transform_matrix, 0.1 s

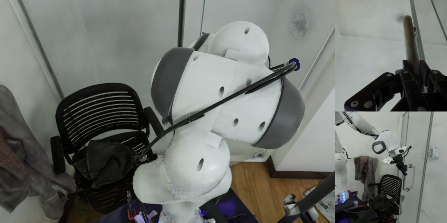R 346 -398 408, 48 -22 -85, 41 91 -1, 20. Camera -219 171 1043, 59 -34 -73, -50 -87 0
matrix: -0.777 0.409 0.479 0.346 0.345 0.912 -0.221 -0.398 -0.527 -0.006 -0.850 0.408; gripper: 0.020

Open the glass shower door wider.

matrix: -0.782 0.400 0.478 0.307 0.341 0.916 -0.210 -0.399 -0.522 -0.001 -0.853 0.408; gripper: 0.000
